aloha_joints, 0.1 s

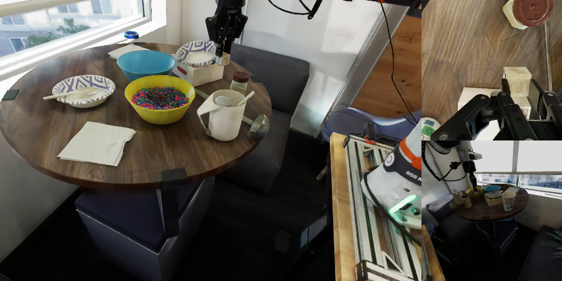R joints 28 1 -37 -122 0 124 16, 542 -79 137, 0 0 -100, 42 91 0, 30. Camera 352 534 364, 22 -71 -66, -92 -38 10
[0.493, 0.010, -0.640, -2.122, 0.000, 2.159, 0.275, 0.34]

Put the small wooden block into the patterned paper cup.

[0.494, 0.010, -0.642, -2.121, 0.002, 2.158, 0.271, 0.01]
